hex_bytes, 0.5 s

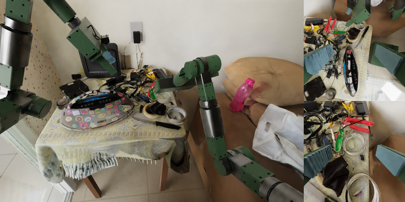R 78 411 578, -13 74 66, 98 0 20, 86. L -143 227 478, 49 86 12, 24 0 -97, 86. Base. Head 0 40. Camera 509, 0 64 77, 100 0 0

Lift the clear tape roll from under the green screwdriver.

80080080080080080002280080080080080080000B91E77F800800800
